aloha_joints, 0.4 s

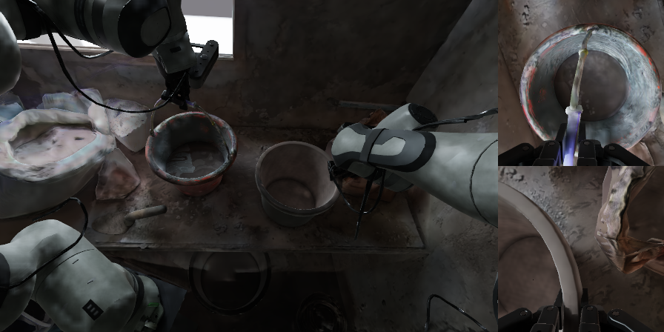R joints 19 1 -6 -139 20 150 -21, 510 -161 168, 16 20 -97, 30 -94 -14, 18. L joints -18 -24 16 -132 8 114 83, 459 309 366, 9 0 -100, -100 1 -9, 15. Camera -8 1 847, 56 14 -82, 30 -95 5
[-0.311, -0.417, 0.277, -2.295, 0.137, 1.994, 1.456, 0.17, 0.339, 0.021, -0.098, -2.434, 0.349, 2.620, -0.364, 0.20]

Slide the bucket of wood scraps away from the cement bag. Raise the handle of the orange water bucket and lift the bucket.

[-0.307, -0.444, 0.262, -2.250, 0.141, 1.929, 1.439, 0.00, 0.339, 0.021, -0.098, -2.434, 0.349, 2.620, -0.363, 0.00]
